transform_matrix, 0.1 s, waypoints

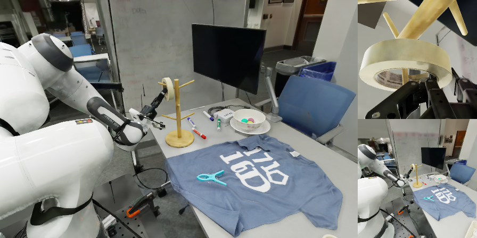R 493 493 283, 80 21 56, 15 84 -53, 22. Camera 89 -321 637, 44 75 -50, 84 -53 -5
matrix: 0.578 0.150 0.802 0.493 -0.507 0.836 0.209 0.493 -0.639 -0.527 0.560 0.283; gripper: 0.022

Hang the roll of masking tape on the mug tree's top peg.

matrix: 0.576 0.155 0.803 0.503 -0.510 0.835 0.205 0.493 -0.639 -0.527 0.560 0.273; gripper: 0.000
